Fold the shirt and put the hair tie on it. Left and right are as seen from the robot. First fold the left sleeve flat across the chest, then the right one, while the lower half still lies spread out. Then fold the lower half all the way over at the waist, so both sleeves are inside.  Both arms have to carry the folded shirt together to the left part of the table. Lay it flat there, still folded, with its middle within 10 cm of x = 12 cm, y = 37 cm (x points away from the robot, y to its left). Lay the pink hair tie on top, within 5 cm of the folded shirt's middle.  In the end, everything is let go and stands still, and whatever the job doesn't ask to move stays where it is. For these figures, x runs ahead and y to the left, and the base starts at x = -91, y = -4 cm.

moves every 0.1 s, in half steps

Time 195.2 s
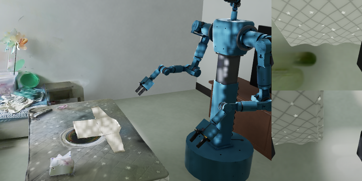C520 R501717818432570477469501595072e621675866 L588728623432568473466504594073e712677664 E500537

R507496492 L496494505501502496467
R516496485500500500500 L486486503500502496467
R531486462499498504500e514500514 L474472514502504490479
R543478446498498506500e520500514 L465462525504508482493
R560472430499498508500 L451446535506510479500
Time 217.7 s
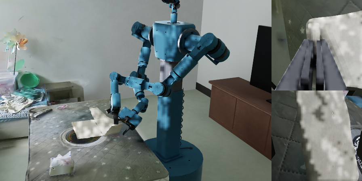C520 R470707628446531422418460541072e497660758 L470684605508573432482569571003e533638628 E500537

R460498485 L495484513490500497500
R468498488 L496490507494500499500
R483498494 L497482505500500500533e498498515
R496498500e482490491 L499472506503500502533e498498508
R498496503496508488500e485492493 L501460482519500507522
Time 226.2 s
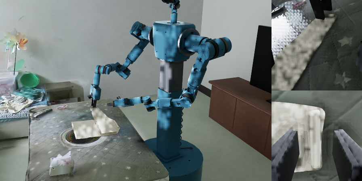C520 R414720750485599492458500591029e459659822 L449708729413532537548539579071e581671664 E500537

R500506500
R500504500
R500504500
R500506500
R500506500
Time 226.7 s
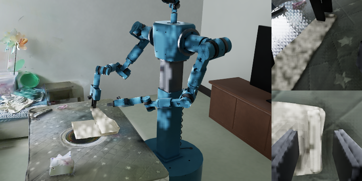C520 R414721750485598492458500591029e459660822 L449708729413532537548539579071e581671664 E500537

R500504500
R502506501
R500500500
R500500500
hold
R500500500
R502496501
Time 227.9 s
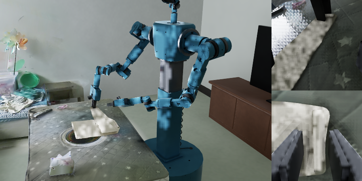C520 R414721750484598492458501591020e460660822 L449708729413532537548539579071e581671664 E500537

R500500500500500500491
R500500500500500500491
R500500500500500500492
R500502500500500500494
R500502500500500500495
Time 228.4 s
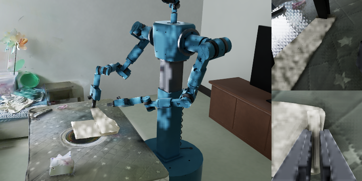C520 R413721750484598492458500591006e460660822 L449708729413532537548539579071e581671664 E500537

R502500501500500500495
hold
hold
hold
hold
R500490500504500500505
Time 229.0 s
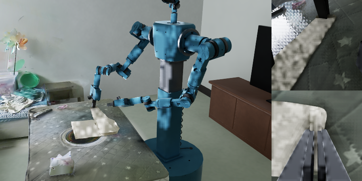C520 R414721751484598493458500591003e459660821 L449708729413532537548539579071e581671664 E500537

R500480500510500503500
R502462497515500506500 L501498498501498503500
R507448497521500508500 L500500496
R513444494524500510500 L501502494500498500500e497502489
R520440493528502512500 L503500495500496500500
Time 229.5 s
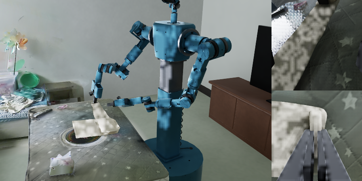C520 R417710752478597513460479589003e456658810 L450708729412531536546540579071e581672663 E500537

R529438494531502511500
R536436491531502511500 L499500497
R538438488531502511500 L499500497500498500500
R539442486529502510500
R536444479529502510500
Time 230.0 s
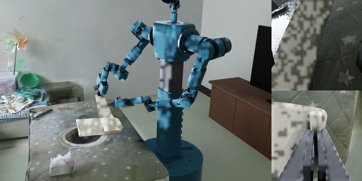C520 R427694751470586541466450580003e455655789 L449708728412531535546540580071e580672663 E500537

R533446476529502510500
R526454476525500508500 L490498497
R520460470524500507500 L479498492
R513468475519500507500 L467500489e457488479
R509476477515500506500 L454498487e440482469
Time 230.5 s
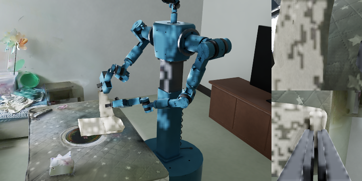C520 R432684744464572559471431567003e458650771 L445708726412531535545539580071e575670661 E500537

R504486486510500503500 L457496486
R503490490 L465496488
R502482492500500500533 L483498494
R502472492498500499533 L494498499
R488454516481500493522 L499496497512490496500
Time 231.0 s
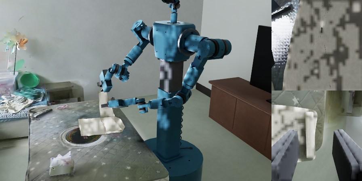C520 R432678742465572559471431567032e457648769 L439708724411531534544538581071e567667656 E500537

R474442540464500490507e448492564 L501492494523482488500
R458468561450500486500e442502608 L510482487525482485493
R446494575440500483500 L517474480526482483493
R450514575447502484500 L519460476528482484489
R454520568453502486500 L516446477527480486492
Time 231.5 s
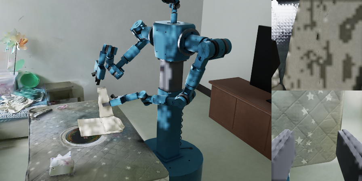C520 R421673757476596518463474589035e447650796 L441700718410536526532511594060e573670658 E500537

R475514541475502492500 L515432467529480487490e531510511
R492502516 L517422456528482489493e529510510
L527448428529478487495
L534478408526480488500
Re491490511 L536514408526478488505
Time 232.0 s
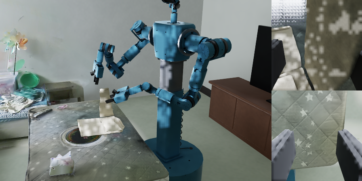C520 R419675762479597512464481591035e447651806 L448687702411541520513482598053e582674657 E500537

Re490490513 L534540411525478489506e560518494
L527556428526478488514
L516558442528476489512
L508558456528476489508
L504558465528478489500e510500511
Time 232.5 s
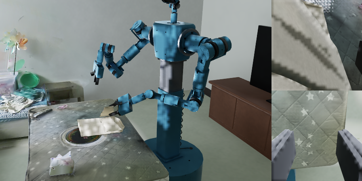C520 R419675762479597512464481591035e446651807 L452702686412547512490458590070e592676659 E500537

L500550472527476490500e502498508
Re491490511 L498544476524476491500
Re491490511 L517528494511492481500
L537510513500508469500
L544498519495514469500e467504438
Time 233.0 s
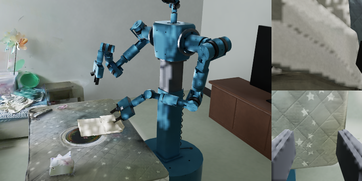C520 R419675762479597512464481591035e445650808 L458711684422562511473451583071e589675658 E500537

L550496521496514472500e469500451
L539480505493512473500
L526462492492510470500
L513438475493506473500
Re492490509 L506426462494500475500
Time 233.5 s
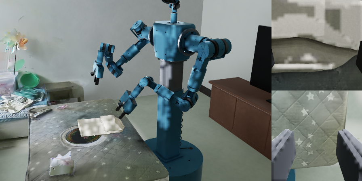C520 R419675762479597512464481591035e445649808 L468703682445582512469466588071e577672651 E500537

Re492490509 L500454477498498487500
L496484495e484494488
Le497500486
hold
hold
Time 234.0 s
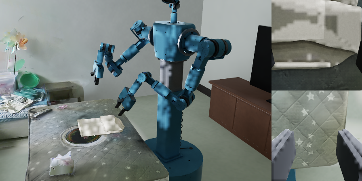C520 R419675762479597512464481591035e444649809 L467699680447584513467466588071e571670649 E500537

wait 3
R499504490497506498493 L496500495499502502500
R495510481496512495493 L490502489500504504500
R488520458490526489500 L481506477502510508500
R484528437486538485500 L473508467503514511500e502504434
R479536418482548480500 L464510455502518515500e504502416
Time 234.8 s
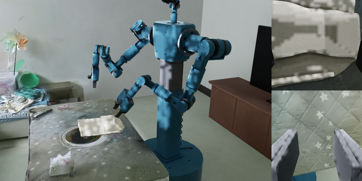C520 R416680751490599507486492599029e445649802 L462700676442579519478462590071e571671640 E500537

R473542405480556479500 L459512448500520519500
R473544398478560478500 L459514440500520519500
R475544397478560475500 L458514442503522518500
R474544396478560475500 L456514441503522518500
R473544398477560477500 L457512444503520518500
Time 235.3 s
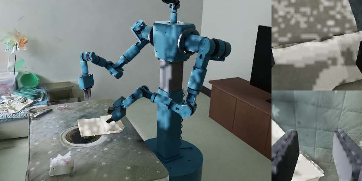C520 R408692724510598485543510590029e447648786 L451703663434567535506458590071e572668618 E500537

R474544396477560477500 L456514441502520520500
R474544399478558475500 L456514441502520520500
R473544398478560475500 L457514439501520517500
R471546401479560476500 L458512445501522517500e459444436
R475544406478556478500 L457512447503520518500e452446455
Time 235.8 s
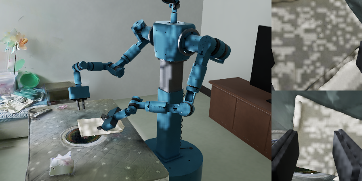C520 R400705696514589456587511549029e450646774 L440707649433553551533459585071e565657599 E500537

R479542411480552479500 L457506447504516516500
R485546442488534486500 L462504454502514513500
R495548469494514494500 L467500469503512511500
R500538488498504496500 L479500480505506508500
R501526498 L486498489504502505500
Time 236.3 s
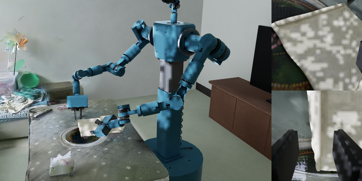C520 R397716686511584447596505528029e451644768 L432709639433545560546462580071e554649600 E500537

R498510499 L492496493
L497496498
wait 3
R500502500
R499504502501502503500
R497504501
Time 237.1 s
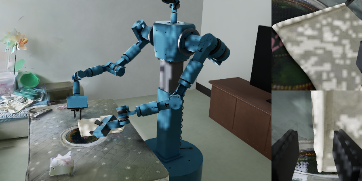C520 R397717685510584446596506527029e451644768 L432709639433544560546462580071e552648601 E500537

R497504501
R497504501
R497504501
hold
R499502502
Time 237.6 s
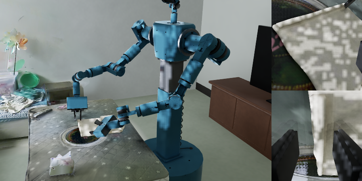C520 R396718686510584447596506527029e451644768 L432709639433544560546462580071e552648601 E500537

R500504500
R500504500
R500504500
R500506500
R500506500e497500510
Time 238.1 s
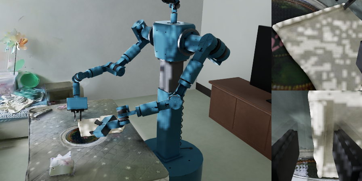C520 R397719685510584447596506528029e451644768 L432709639433544560546462580071e552648601 E500537

R500504500e497500510
R500506504
R499504502
R500504500
R500504500
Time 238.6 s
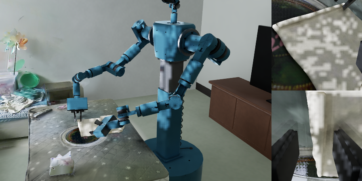C520 R397720684510584446596506528029e450643768 L432709639433544560546462580071e552648601 E500537

R500506500
R500500500
R500500500
hold
R500498500
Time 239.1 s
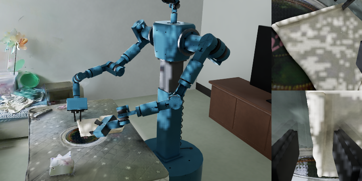C520 R396720684510584446596507527029e450643767 L432709639433544560546462580071e552648601 E500537

hold
R502502501500500500495
R500502500500500500495
R500502500500500500491
R500500500500500500491
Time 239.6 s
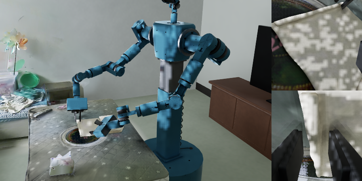C520 R397720684510584446596506527020e450643767 L432709639433544560546462580071e552648601 E500537

R500500500500500500491
R500500500500500500491
R499500502500500500492
R499500502500500500493
R502500501500500500495
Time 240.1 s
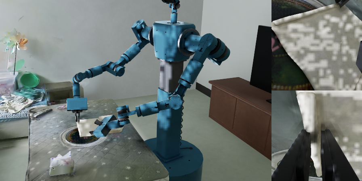C520 R396720684509583446596507527008e450643767 L432709639433544560546462580071e552648601 E500537

R502500501500500500495
R500500500500500500495
hold
hold
R500492500
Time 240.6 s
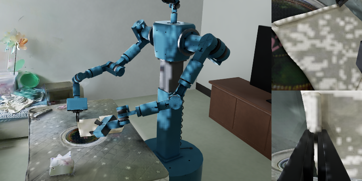C520 R396720684510584446596507527003e450644768 L432709639433544560546462580071e552648601 E500537

R500486500501500503505
R499474502499500506500 L499500502
R502466501498500508500 L497502501
R503464502495500516500 L496500502
R505462503492500525500 L496500502500502500500
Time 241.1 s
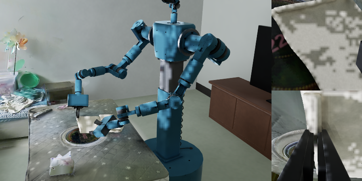C520 R396712684501582443595517527003e455651773 L431709639433544560547462580071e552648602 E500537

R510464506491500527500
R513462505491500527500 L496500502
R516464505490500529500
R519464504491500530500
R521466508492500528500e544534543
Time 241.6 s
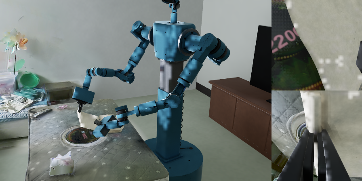C520 R400701685479574437586545524003e468663784 L431709639434544560547462580071e550647603 E500537

R522468506492500525500e541530541
R518476509493500524500 L497500510
R519476507492498521500 L492500521
R517482506494498517500 L488498535
R514486504496500514500 L488498544
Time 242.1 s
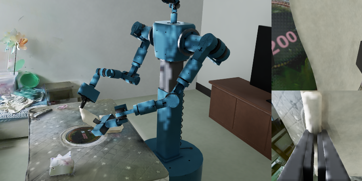C520 R403695687465564432575563521003e478669791 L429709644433544560547462580071e549647605 E500537

R511490502498500508500 L488500544
R506496501 L488500539
R503484502499500502533 L493500524
R503474502499500502533 L498500508
R477456491501500494522 L502496501490508505500
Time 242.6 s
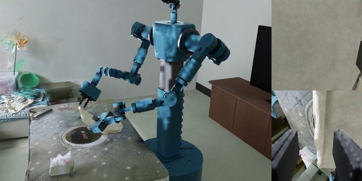C520 R404691688464564432574564521032e478669791 L426708652434544561549463579071e547647608 E500537

R452440483504500489506 L507492500480516514500
R422440474505502484500 L517482499477518519493
R404454470507502476500 L524472498477518519493
R404470471507500476500 L537460501478518517490
R413484474505500480500 L544444505478518517492
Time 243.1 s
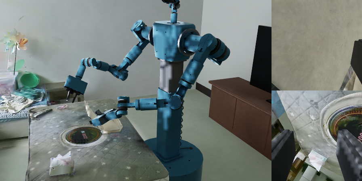C520 R384681681477573436584548524036e455653779 L432699652437546563566489575060e554649600 E500537

R451486485502502492500 L553448508478520517490
R486492496 L563452512479520520492
L575476515480518518495
L585500518478518517500
L583524517480520518505e570542500
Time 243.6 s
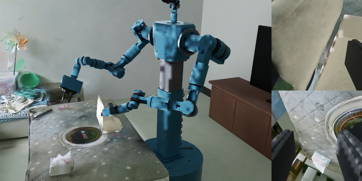C520 R379680680478574436585546524036e450647776 L451693656440548564578517561053e569652588 E500537

L576538517480520518506e567548517
L554546516481518516514
L544546517480520518511
L531546514481518519508e525522517
L528548515481518519500e521524527
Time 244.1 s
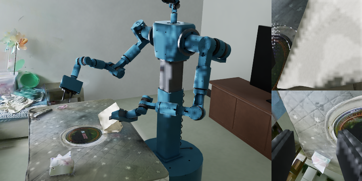C520 R379680679478574436585546524036e450647775 L464704660443550565582542540070e580659590 E500537

L521544515482518517500
L513536513482520517500
L510520487479506499500
L510510464475490483500e507510511
L511502451475488480500e508514519
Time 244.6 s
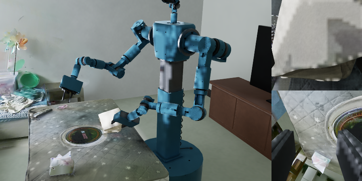C520 R379680680478574436586546524036e450647776 L468711656447563557584548526071e580661592 E500537

L513498447479486480500
L516480461477488479500
L523466481478490478500
L528442500479496480500e463494520
L534430513481500481500e456494527
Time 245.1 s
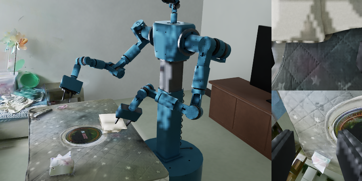C520 R379680680478574436585546524036e450647776 L475703649459583538591534525071e576660594 E500537

L515454514492500490500
L500484504
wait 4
B501505498
B501510495
B501515493
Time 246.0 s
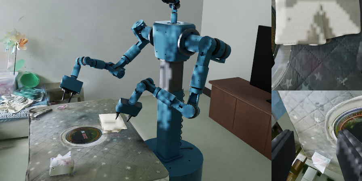C520 R380680679478574436586546523036e450647775 L475698650460584536591534524071e572659595 E500537

B501518492
B501519491
B501520491
B501520490
B501520490
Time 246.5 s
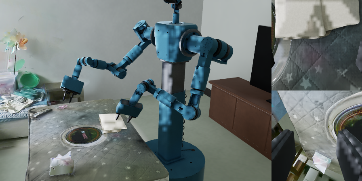C520 R381680678476574437586546522036e454647772 L476698646460584537592533522071e572659590 E500537

B501520491
B501519491
B500519491
B500519490
B500520490
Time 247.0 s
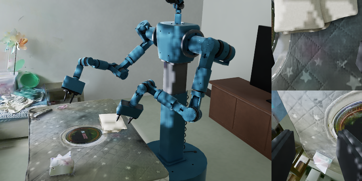C520 R383680676475574438587546520036e458647769 L477698643461584538592533520071e571659584 E500537

B501520490
B501520490
B501520491
B501519491
B500519491
